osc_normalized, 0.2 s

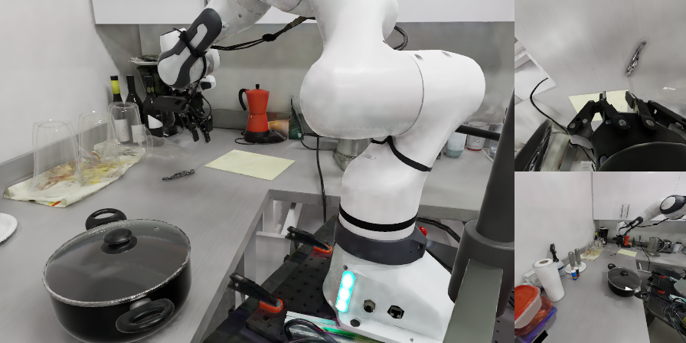R 661 -321 139, -4 -22 -97, 100 -6 -3, 48. Camera -123 498 491, 52 -76 -38, -82 -57 0

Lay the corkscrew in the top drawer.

[0.158, 0.222, -0.101, 0.133, -0.070, -0.095, -0.08]
